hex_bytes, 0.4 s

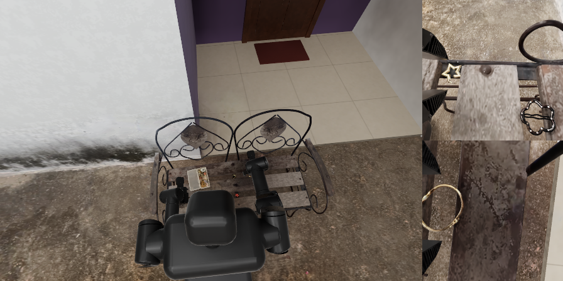R 267 1459 462, -3 99 12, 98 0 21, 80. L -293 1439 260, -44 90 3, 89 44 9, 41. Camera 1477, -2 89 45, 100 2 0

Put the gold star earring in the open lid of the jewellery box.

80080080080080080024A7FA7CB90A6AF7C5883835
